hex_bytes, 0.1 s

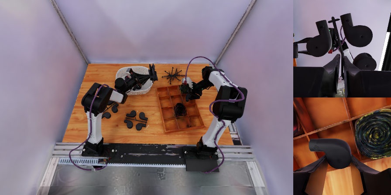R 299 780 470, -51 86 5, 16 4 99, 40. L -1 641 539, 81 -22 54, -29 -96 5, 4. Camera 853, -2 86 51, 100 2 0

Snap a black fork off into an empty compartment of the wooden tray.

7DC7F48378097F6801678800800800800800800FFF
